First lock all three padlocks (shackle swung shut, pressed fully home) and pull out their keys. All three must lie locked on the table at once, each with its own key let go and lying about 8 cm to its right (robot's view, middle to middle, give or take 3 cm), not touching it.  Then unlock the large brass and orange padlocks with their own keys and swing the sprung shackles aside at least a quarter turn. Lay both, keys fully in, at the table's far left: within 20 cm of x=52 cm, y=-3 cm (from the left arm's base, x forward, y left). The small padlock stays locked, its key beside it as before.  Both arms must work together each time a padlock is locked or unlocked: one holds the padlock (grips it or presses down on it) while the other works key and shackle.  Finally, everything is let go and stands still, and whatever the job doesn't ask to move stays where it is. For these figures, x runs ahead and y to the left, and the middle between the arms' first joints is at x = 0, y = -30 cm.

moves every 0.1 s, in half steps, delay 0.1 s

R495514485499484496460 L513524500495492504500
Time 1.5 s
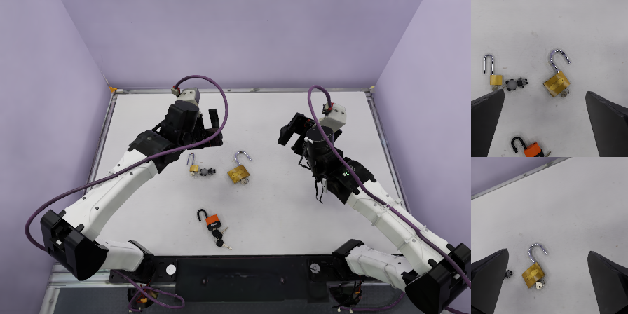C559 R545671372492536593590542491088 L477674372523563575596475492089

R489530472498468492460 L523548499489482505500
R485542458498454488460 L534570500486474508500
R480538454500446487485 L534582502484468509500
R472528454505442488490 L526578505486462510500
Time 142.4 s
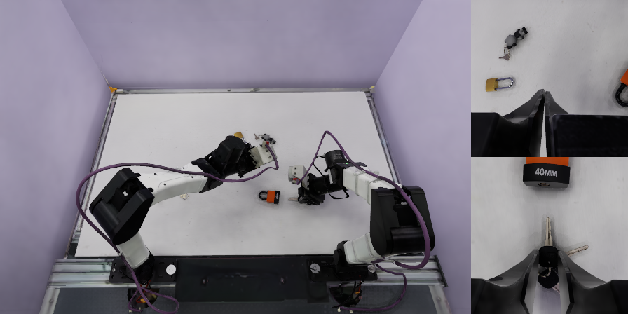C559 R554733345435575507514503599023 L517707371565554553535542416000

R491488498501504510490 L502524445540524542500
R491490498501504510490 L510524449541524540500
R490490501501502510490 L513524452543524539500
R490490501501502510490 L516528457544524537500
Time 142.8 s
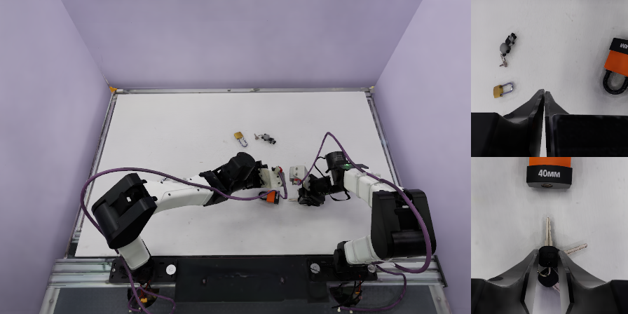C559 R554733345433574508515503599023 L521710362562556554514560421000

R490490501501502510490 L518536461543524539500
R491490498501504510490 L520546463542522542500
R491488498501504510490 L520554461542522544500
R491488498501504510490 L516550462539522540500
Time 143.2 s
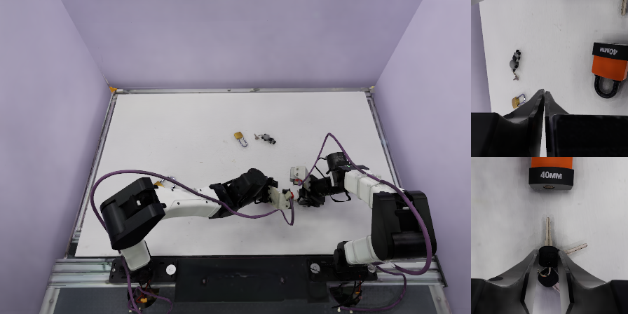C559 R553732344432573508516503599023 L527712356562555557494575434000

R492488500503502510490 L512542469536520535500
R492490500500502508490 L505536475532516530500
R492492502500502508490 L497528484523510522500
R490492503500502508490 L495528485519508521500
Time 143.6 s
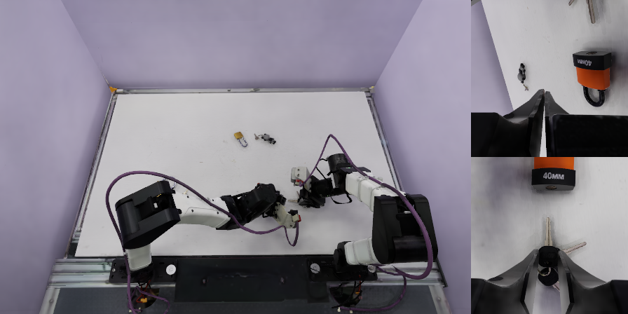C559 R553732343431572509517503599023 L533716350561554559476582449000

R492492502500502508490 L493528485516506520500
R492492502500502508490 L496530480514506519500
R492492502502502506490 L498532478514508519500
R494494502 L498528480514508519500
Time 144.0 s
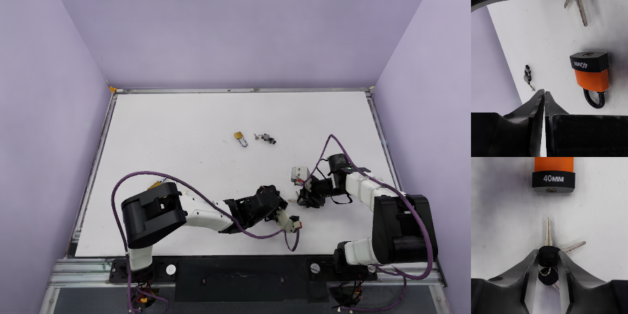C559 R553731343430571510517504598023 L534718349559553560470584456000

R496496499 L499526482513508517500
L495524485511506516500
L492522488508504512500
L489518491505502511500
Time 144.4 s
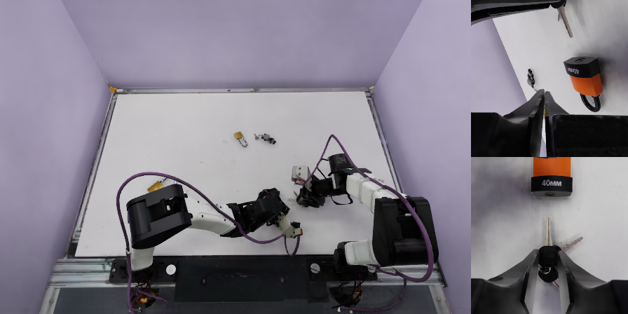C559 R552730344429569511518503598023 L535719347559553561464585461000

L489516493504500507500
L489518491502500508500
L489518491502500508500
L489520491500500508500
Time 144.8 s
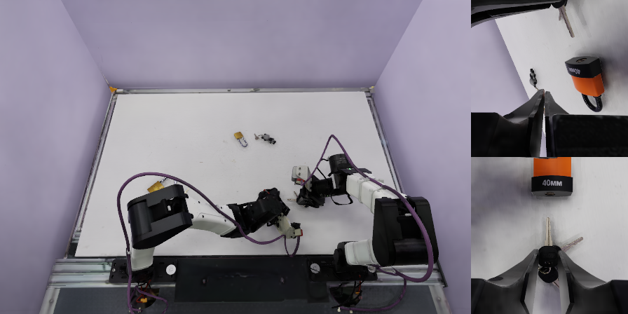C559 R552731343429569511518503598023 L535719347559552562463585463000

L488518493500500506500
L491514497
L494508500
hold
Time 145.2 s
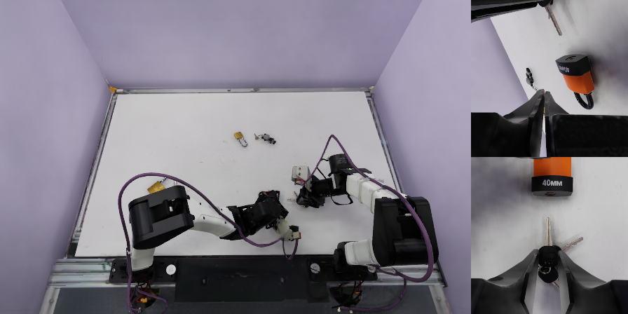C559 R552731343429569511518503598023 L534721346558554562461584463000

hold
hold
R502504499514498498490
R501508498530496495490
R502512499542496494490
